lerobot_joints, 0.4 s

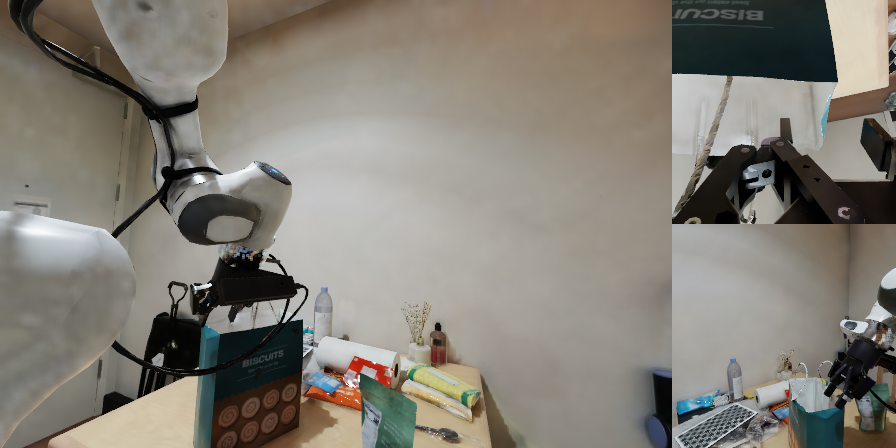R joints 47 -30 -37 -161 32 157 -82, 417 150 289, 25 54 -80, -91 41 0, 56. Camera -32 -297 450, 92 38 8, 38 -93 3
{"j1.pos": 46.7, "j2.pos": -29.9, "j3.pos": -37.4, "j4.pos": -161.4, "j5.pos": 31.9, "j6.pos": 156.5, "j7.pos": -82.0, "grip.pos": 63}

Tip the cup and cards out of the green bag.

{"j1.pos": 66.7, "j2.pos": -19.8, "j3.pos": -50.4, "j4.pos": -157.8, "j5.pos": 46.8, "j6.pos": 164.0, "j7.pos": -93.3, "grip.pos": 63}
